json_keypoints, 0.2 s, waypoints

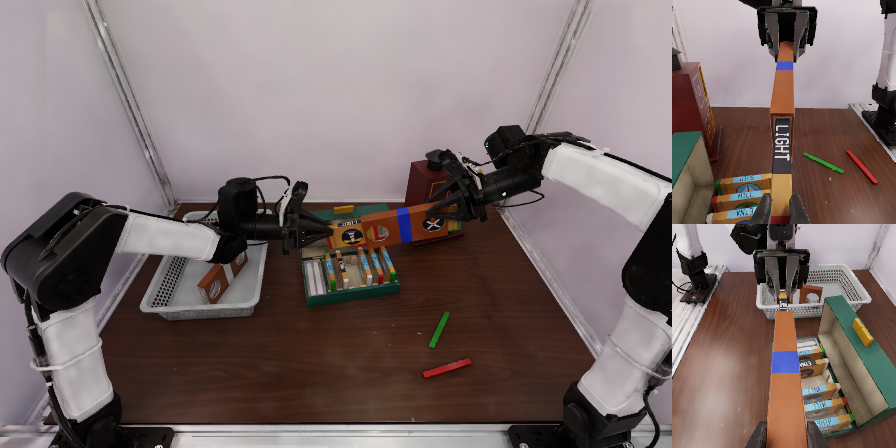R 337 -183 277, 0 91 -42, 100 0 -1, 21. L 335 28 224, 2 -100 -7, -100 -2 1, 12. Camera -176 10 659, 77 0 -63, 0 -100 0
{"right": {"points": [336.5, -291.3, 327.8, 316.2, -182.5, 277.1, 357.2, -182.7, 276.9]}, "left": {"points": [332.9, 147.2, 232.5, 319.3, 27.2, 224.5, 351.1, 27.9, 224.3]}}

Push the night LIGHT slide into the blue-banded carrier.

{"right": {"points": [336.4, -291.1, 328.2, 325.8, -181.9, 278.6, 345.8, -181.8, 278.5]}, "left": {"points": [335.6, 132.4, 237.1, 327.0, 12.5, 229.2, 347.0, 12.8, 229.2]}}
